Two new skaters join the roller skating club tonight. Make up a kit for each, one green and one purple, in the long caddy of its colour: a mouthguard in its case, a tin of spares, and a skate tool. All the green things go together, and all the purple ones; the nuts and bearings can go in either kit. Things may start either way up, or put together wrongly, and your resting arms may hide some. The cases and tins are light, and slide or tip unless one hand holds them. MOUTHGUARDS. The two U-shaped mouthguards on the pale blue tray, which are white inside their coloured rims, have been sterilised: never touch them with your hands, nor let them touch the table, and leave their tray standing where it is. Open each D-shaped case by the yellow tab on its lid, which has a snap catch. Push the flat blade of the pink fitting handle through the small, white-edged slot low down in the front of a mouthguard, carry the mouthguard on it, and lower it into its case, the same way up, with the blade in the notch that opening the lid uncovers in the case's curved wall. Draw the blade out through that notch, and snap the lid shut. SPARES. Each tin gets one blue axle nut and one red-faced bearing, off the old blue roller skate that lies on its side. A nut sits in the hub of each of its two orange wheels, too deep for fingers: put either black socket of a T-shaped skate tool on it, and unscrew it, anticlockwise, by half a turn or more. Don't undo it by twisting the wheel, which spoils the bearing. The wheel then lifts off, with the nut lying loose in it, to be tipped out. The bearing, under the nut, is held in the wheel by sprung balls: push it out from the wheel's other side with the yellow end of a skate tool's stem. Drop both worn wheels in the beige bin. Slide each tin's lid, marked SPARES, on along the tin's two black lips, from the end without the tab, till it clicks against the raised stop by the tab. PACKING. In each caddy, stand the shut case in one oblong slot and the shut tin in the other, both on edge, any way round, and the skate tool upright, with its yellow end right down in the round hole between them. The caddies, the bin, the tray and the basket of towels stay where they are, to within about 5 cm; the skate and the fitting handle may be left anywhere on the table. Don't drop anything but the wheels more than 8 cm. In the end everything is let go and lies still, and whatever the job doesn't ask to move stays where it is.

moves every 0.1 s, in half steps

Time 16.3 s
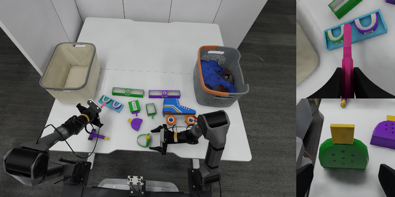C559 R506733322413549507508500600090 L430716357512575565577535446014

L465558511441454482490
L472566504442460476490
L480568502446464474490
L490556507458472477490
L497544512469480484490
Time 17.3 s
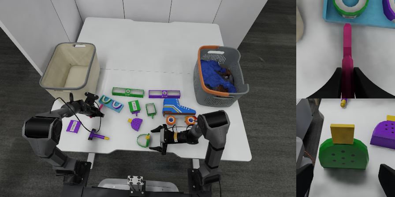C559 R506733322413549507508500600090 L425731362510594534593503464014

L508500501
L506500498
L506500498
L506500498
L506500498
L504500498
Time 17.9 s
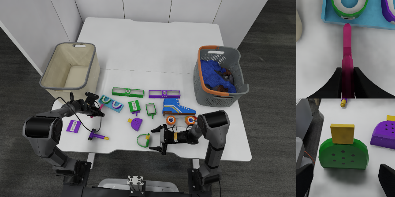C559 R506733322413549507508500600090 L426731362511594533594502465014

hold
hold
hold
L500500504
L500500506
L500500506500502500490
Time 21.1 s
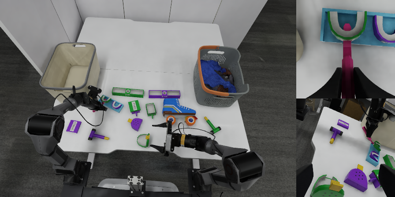C559 R506701317408532524509458590090 L430725369513594532592501462014

L517444465510522501490
L529446454512532503490
L540446447512538503490
L553452432510550503490
L564458419508560505490
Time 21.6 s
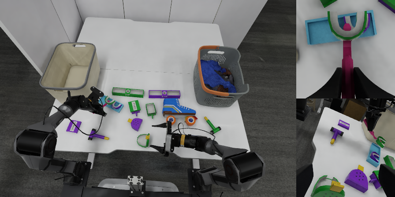C559 R506701317408532523508458590090 L437714359519591536579507439014

L571480406502572506490
L575498402498576506490
L575518400492580507490
L575528402488582507490
L573528402486584505490
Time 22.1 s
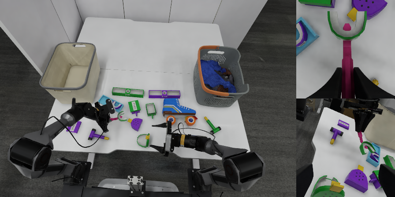C559 R506701317408532523508458590090 L452714341531593518534507406014

L573528400484586503490
L561524411486574501490
L550514424490562499490
L531506456496536496490
L514502477498518498490
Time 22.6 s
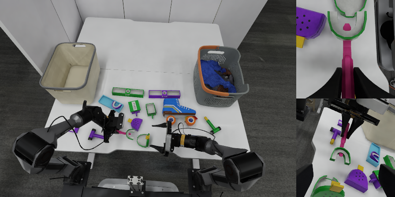C559 R506701317408532523508458590090 L462717327534594499490502401014

L505502490
L502502494
L502502494
L502502494
L500502494
L500502496
hold
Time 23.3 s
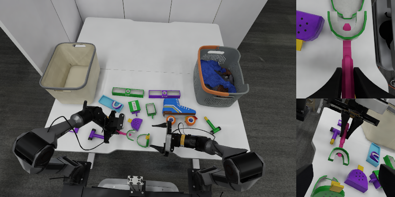C559 R506701317408532523508458590090 L463717326534594498489502401014

hold
hold
L510508497
L522514496
L540524497500502500490
L554530500502502498490
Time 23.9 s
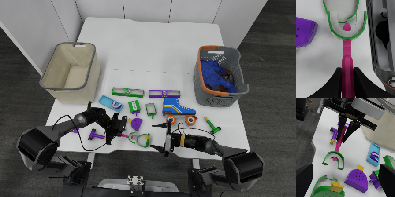C559 R506701317408532523508458590090 L467720324533594494485499401014

L563532505504502498490
L567530509504502498490
L559524512
L547520512506498496490
L529518512506498496490
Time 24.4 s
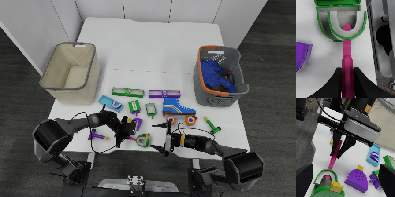C559 R506701317408532523508458590090 L477727323533594493483498401014

L517514513506498498490
L511514511
L507514510
L505516510
L502518506
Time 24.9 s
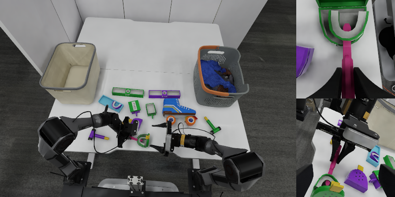C559 R506701317408532523508458590090 L478731324534594494484500401014

L502520504
L500522504
L498522502
L498516502
L500508504
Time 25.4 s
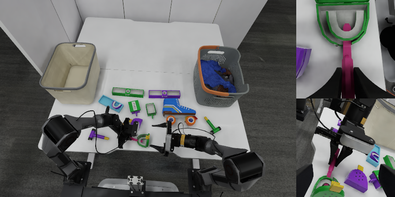C559 R506701317408531523508458590090 L479734324534594494484499401014

L500504504
L500502504
L500502504
L494502504
L490502505
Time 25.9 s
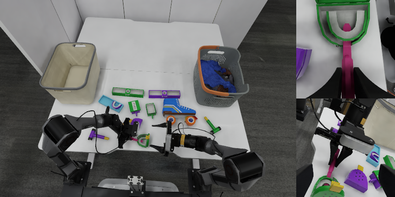C559 R506701317408531523508458590090 L479734324534594494484500401014

L482502505
L475502508
L467502509
L462502507
L456502507
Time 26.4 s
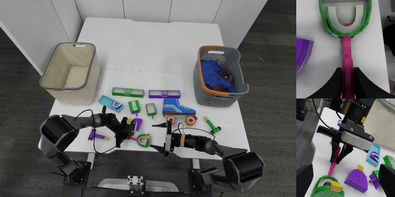C559 R506701317408531523508458590090 L475734325535594495484501401014

L454502507
L456494505
L462486503
L472480502
L482474503
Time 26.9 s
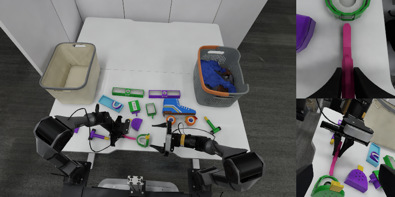C559 R506701317408531523508458590090 L468734327534594496485501401014

L490478501
L494484502
L496488504
L498490504
L498490506
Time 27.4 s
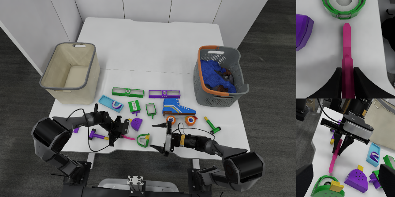C559 R506701317408531523508458590090 L467732326534594495483501401014

L498490504
L498492504
L500494504
L500496504
L502498504
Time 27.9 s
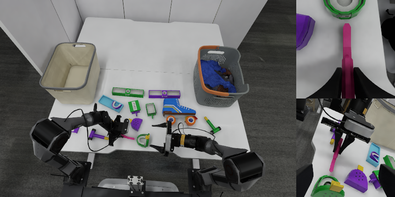C559 R506701317408531523508458590090 L467731326534594495484501401014

hold
hold
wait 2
L495490508516494501490
L491478519532490502490
L482460533556476496490
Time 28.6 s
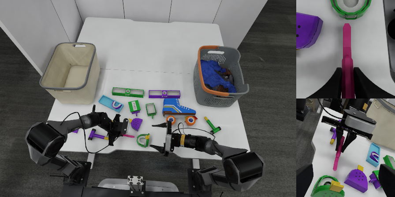C559 R506701317408531523508458590090 L466728328534594507487512401014

L478448548571466489490
L474450558568456473490
L475452564561452457490
L473472562541454457490
L487486543519466454490
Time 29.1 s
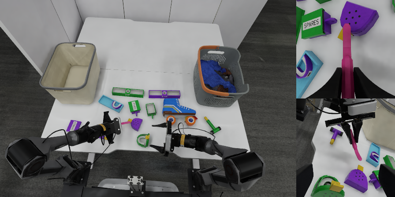C559 R506701317408531523508458590090 L461721338538577551519547414014

L493498539506468445490
L493532537483464439490
L487558539467458430490
L490572533457460433490
L496576522455468439490
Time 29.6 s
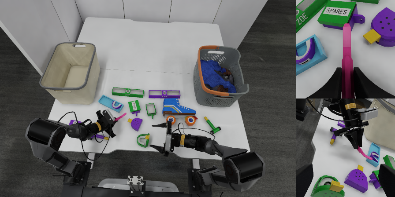C559 R506701317408531523508458590090 L456730348550566556561518423014

L503564512469480458490
L507548508484490473490
L508532503495496486490
L508522503501500492490
L506512504
